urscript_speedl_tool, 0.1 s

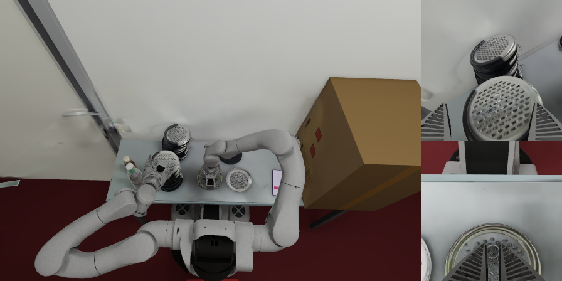R 28 1267 507, 0 100 1, -100 0 1, 17. L -218 1074 529, 3 62 78, 86 38 -33, 119. Camera 1295, 2 85 53, 100 -3 0

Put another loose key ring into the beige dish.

speedl(in_tool([-0.002, -0.001, 0.004, 0.00, 0.00, 0.00]), a=5) # right
rq_move(225) # right
speedl(in_tool([0.000, 0.000, 0.000, 0.00, 0.00, 0.00]), a=5) # left
rq_move(2) # left
